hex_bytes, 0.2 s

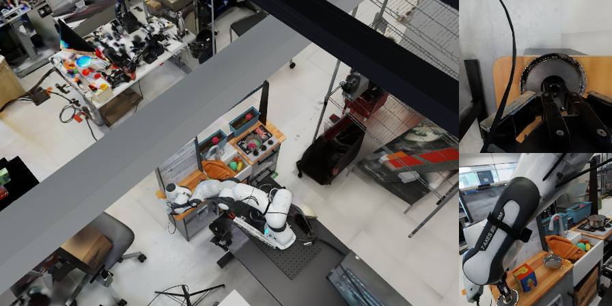R -374 2975 1298, -1 100 -1, -66 0 75, 18. Camera 3153, 1 86 51, 100 -1 0

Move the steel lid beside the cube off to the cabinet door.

7FB8007FF800800800FEB
